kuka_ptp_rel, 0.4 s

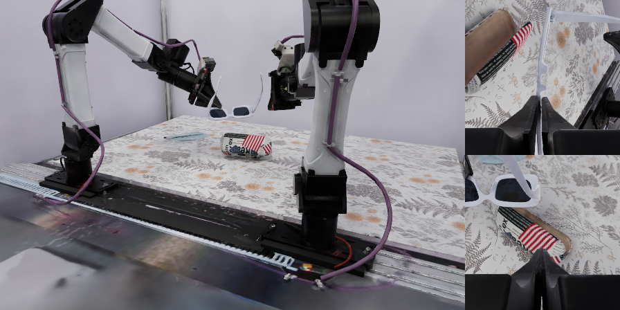R joints 24 79 39 26 -26 -5, 344 -73 185, 62 76 -21, 77 -64 -2, 0. L joints -12 91 57 -3 45 -27, 353 99 167, 42 -81 -41, -37 -56 74, 4. Camera -578 -427 383, 84 43 -33, 46 -89 0

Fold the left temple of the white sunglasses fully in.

R: PTP_REL {A1 1.36, A2 10.64, A3 11.71, A4 -1.10, A5 1.32, A6 -0.09}
R: GRIP(0.2)
L: PTP_REL {A1 -0.03, A2 -0.03, A3 0.07, A4 0.39, A5 -0.09, A6 -0.26}
L: GRIP(0.0)
